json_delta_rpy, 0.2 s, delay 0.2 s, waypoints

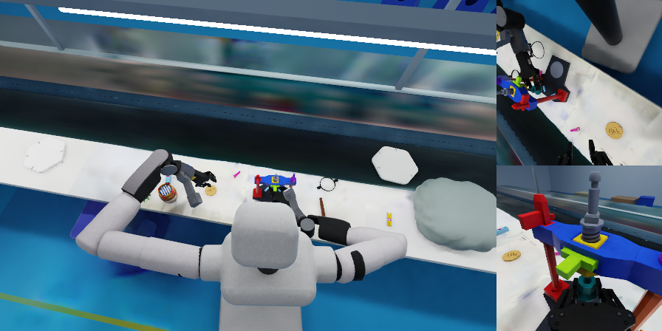R 401 -54 105, 82 51 -26, 53 -85 0, 28. L 364 233 244, 12 -48 -87, -37 79 -49, 27. Camera -113 34 1297, 47 3 -88, 2 -100 -2

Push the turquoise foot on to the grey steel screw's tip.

{"right": {"position": {"x": -1.2, "y": -1.0, "z": 4.6}, "rotation": {"roll": -0.1, "pitch": 0.1, "yaw": 0.1}, "grip": 0.00}, "left": {"position": {"x": 0.1, "y": -0.1, "z": 0.1}, "rotation": {"roll": 0.5, "pitch": -0.4, "yaw": -0.3}, "grip": 0.40}}
